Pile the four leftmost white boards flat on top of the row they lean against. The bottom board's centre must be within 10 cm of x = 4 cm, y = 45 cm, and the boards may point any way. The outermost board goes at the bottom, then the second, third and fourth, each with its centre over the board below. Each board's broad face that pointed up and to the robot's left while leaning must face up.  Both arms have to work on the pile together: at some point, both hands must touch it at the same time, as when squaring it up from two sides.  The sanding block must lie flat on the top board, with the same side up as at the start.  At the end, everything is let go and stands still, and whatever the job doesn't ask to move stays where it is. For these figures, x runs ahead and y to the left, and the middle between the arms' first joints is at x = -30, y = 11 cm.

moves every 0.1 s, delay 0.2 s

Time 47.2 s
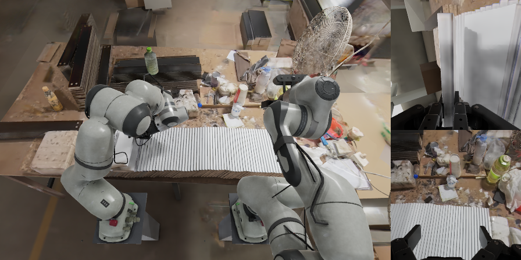C560 R585683384500587549600499501088e569639234 L408761388410538478541591491015e438636345

L501497502
L501496501
L500497501
L500498501
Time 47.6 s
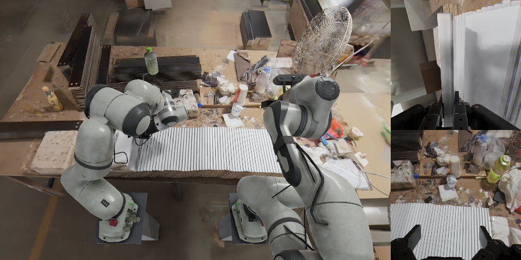C560 R585683384500587549600499501088e569639234 L407760389410538478541591491015e437636345

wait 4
L500507500501500501490
L500513500
L501519501502500500530
L501518501502499500530
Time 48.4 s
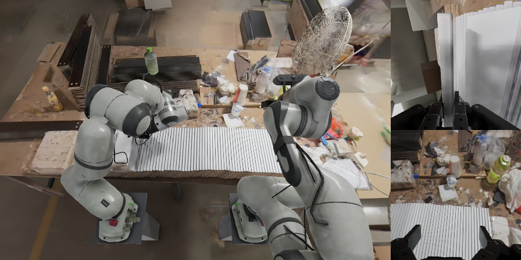C560 R585683384500587549600499501088e569639234 L407761389410537478540591492015e438636345

L501511501501499499530
L502509501500500498521
L504508500500500496512
L505507500501499496500
